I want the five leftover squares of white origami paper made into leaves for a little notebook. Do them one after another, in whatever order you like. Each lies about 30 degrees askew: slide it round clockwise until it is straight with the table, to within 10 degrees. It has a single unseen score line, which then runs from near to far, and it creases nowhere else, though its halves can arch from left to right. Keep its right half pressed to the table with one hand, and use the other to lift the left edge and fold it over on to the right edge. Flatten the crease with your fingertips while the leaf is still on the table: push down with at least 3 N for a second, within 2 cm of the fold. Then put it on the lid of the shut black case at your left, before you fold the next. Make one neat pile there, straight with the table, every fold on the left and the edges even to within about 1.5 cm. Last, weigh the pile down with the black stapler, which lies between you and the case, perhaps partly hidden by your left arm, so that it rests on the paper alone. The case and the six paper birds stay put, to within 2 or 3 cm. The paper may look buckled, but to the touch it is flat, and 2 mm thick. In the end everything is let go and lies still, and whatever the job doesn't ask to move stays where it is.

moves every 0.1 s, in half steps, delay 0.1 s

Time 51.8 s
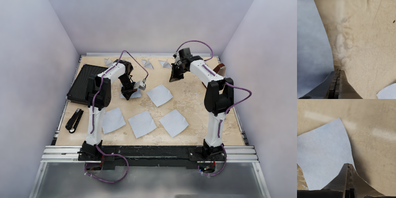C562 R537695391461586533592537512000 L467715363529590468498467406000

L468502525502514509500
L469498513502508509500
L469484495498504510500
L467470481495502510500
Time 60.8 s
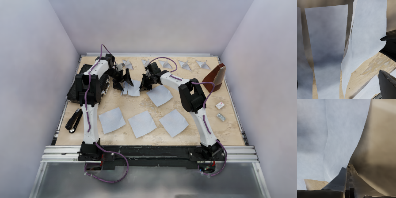C562 R483713383433572518574567507000 L466709383558581500581442506086

R515526487494500490500 L514456498507504486500
R515526487494502490500 L514456498508504488500
R515528487492502488500 L513456500506504489500
R515528487492500488500 L510458499506502492500
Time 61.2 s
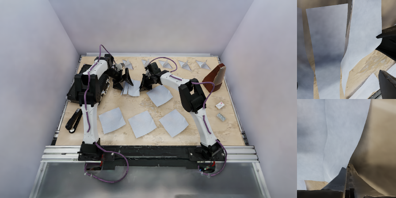C562 R483713383433572518574567507000 L466708383561579500579439505086

R515526487492500488500 L507464499506502495500
R515526487494502490500 L504476499
R515526487492502488500 L502490496
R515526487494500490500 L499504496
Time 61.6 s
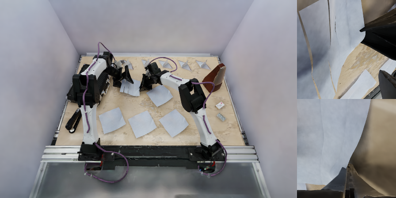C562 R483713383433572518574567507000 L467702383564577503577436502086

R515526487494500490500 L499510496
R515526487494500490500 L499510498
R515526487492500488500 L500510500
R515528487492502488500 L498510501
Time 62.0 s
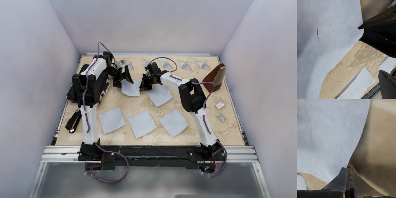C562 R483713383433572518574567507000 L467702383564577502577436502086

R514528485492500488500 L498510501
R515526487494500490500 L500510503
R515526487492500488500 L498510501
R515526487494502490500 L500510503
